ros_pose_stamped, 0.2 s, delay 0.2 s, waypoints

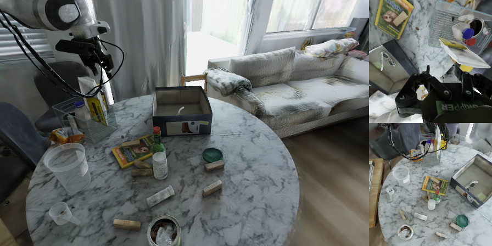R 664 217 265, 19 7 -98, -27 96 2, 62. Camera 222 -526 570, 67 47 -58, 58 -82 1
pose: {position: {x: 0.6644, y: 0.2170, z: 0.2651}, orientation: {x: -0.134, y: 0.986, z: 0.021, w: 0.098}}
gripper: {position: 0.0624}

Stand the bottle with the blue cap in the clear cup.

pose: {position: {x: 0.6092, y: 0.2679, z: 0.2838}, orientation: {x: -0.101, y: 0.993, z: 0.008, w: 0.067}}
